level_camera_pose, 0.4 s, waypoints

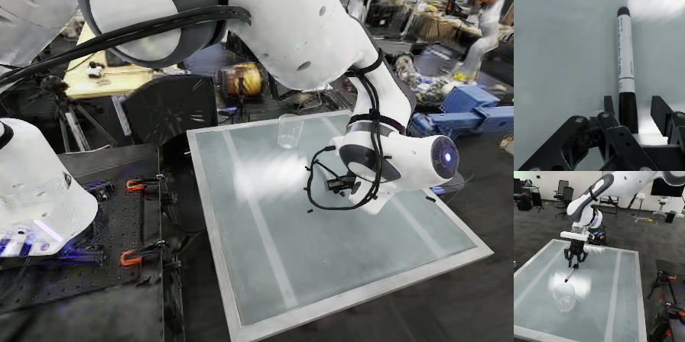R 261 533 486, -16 82 55, 96 0 28, 42. Camera 548, 5 71 70, 100 -7 0
R565633372484582555596500528042

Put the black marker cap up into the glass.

R565633371484582555596500528002
